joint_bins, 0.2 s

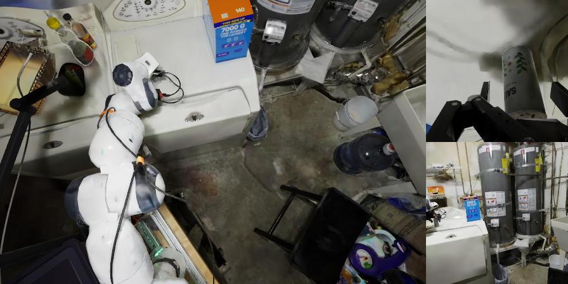R joints 61 49 -2 -85 -13 166 22, 426 727 59, 34 42 -84, -77 64 0, 71. Camera 316 115 973, 14 19 -97, 80 -60 0

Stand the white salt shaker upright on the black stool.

128 128 129 128 128 128 127 204
